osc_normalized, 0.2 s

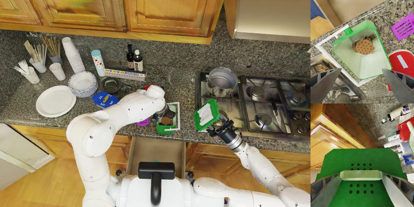R 388 -265 268, 62 72 32, -11 48 -87, 64. L 443 -46 188, 29 -24 -93, 51 86 -6, 73. Camera -104 6 1113, 55 1 -83, 3 -100 1

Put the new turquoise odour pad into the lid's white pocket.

[0.000, 0.000, 0.000, 0.000, 0.000, 0.000, 0.42, -0.139, 0.087, -0.065, -0.042, 0.080, 0.101, -0.90]
